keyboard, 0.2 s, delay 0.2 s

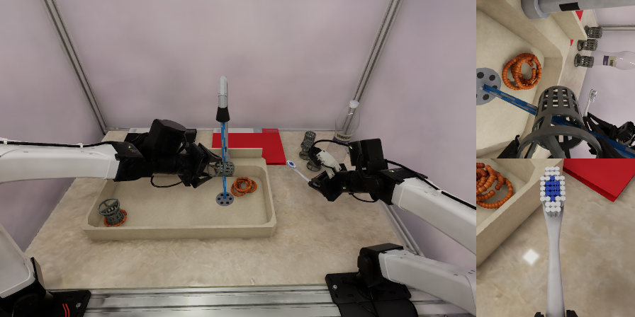R 243 511 475, -45 67 59, 75 -7 65, 12. L -61 463 484, 69 54 48, 45 -84 31, 56. Camera 638, 2 66 75, 100 -2 0

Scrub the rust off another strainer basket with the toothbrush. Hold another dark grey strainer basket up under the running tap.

R> d2 f23 s3 k1 x12 L> x41
